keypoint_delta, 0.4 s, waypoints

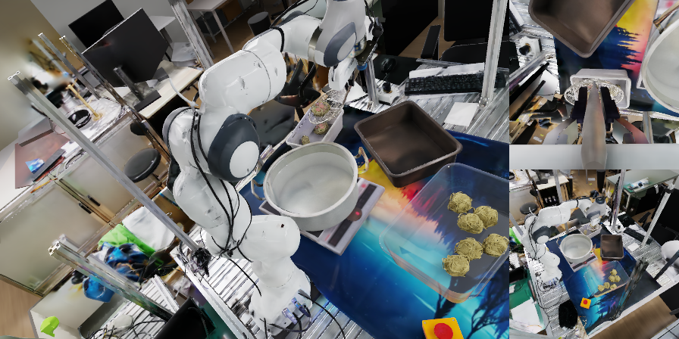R 93 592 893, -3 94 33, -66 23 -71, 12. Camera 1006, -27 66 70, 93 38 0

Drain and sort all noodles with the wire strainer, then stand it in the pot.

R469551563533496495550496513
